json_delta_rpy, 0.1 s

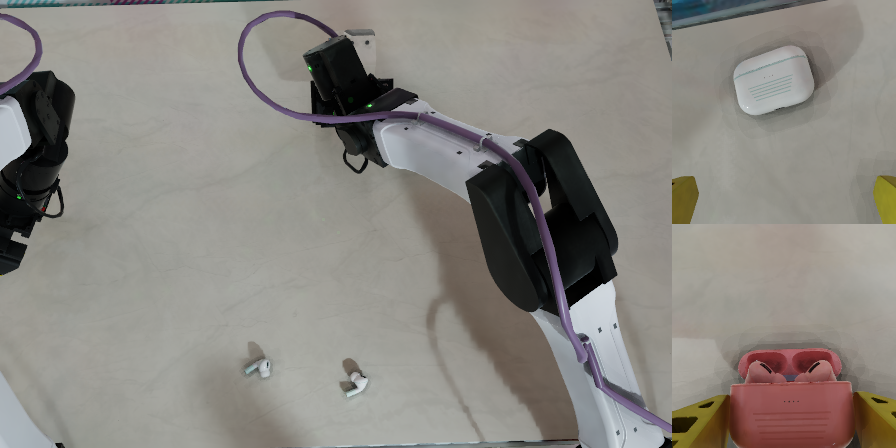R 549 -41 30, 73 1 -68, 0 -100 -1, 60. L 337 417 59, -15 58 -80, 97 -5 -22, 87. Camera -10 -6 795, 42 -1 -91, -4 -100 -1

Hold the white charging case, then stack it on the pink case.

{"right": {"position": {"x": 0.4, "y": 0.3, "z": 1.0}, "grip": 0.50}, "left": {"position": {"x": -1.4, "y": 2.8, "z": -1.7}, "rotation": {"roll": 0.8, "pitch": -0.8, "yaw": 1.1}, "grip": 0.94}}
